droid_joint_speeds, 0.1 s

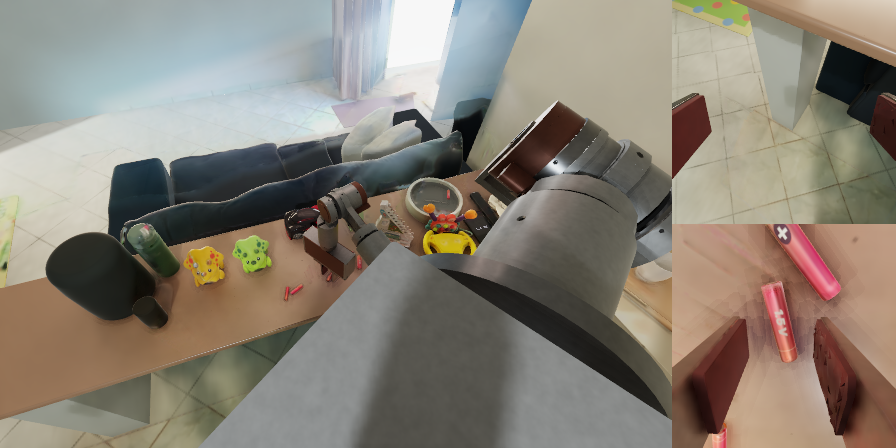R joints 106 -86 -76 -84 -1 101 74, 376 -406 24, 0 0 -100, -100 -3 0, 32. L joints -80 -89 102 -102 15 46 -18, 546 424 76, 74 1 -68, 1 -100 0, 84. Torso joints 364. Base. Head -49 52. Camera 41 -49 882, 41 -47 -78, -75 -66 0

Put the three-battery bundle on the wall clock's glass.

[-0.03, -0.01, 0.01, 0.07, 0.00, -0.08, 0.05, 1.00, 0.00, 0.00, 0.00, 0.00, 0.00, 0.00, 0.00, 0.00, 0.000, 0.000, 0.000, 0.00, 0.00, 0.00]
